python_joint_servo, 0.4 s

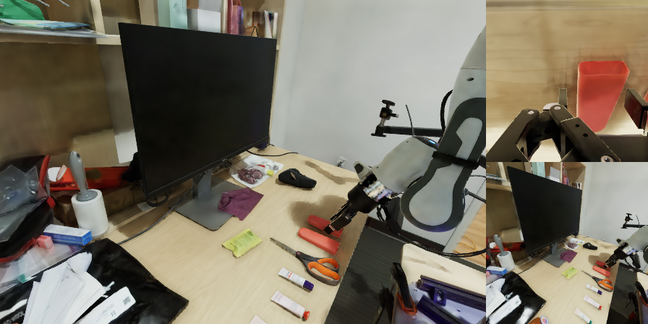R joints -71 30 9 -155 -54 205 -8, 324 -254 19, 43 3 -90, 2 100 5, 60. Camera 248 398 507, 47 -76 -45, -82 -56 8
arm.servo_j([-1.245, 0.524, 0.155, -2.708, -0.944, 3.577, -0.137])
arm.gripper.move(0.060)

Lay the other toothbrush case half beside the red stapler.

arm.servo_j([-1.508, 0.406, 0.364, -2.692, -1.308, 3.447, 0.188])
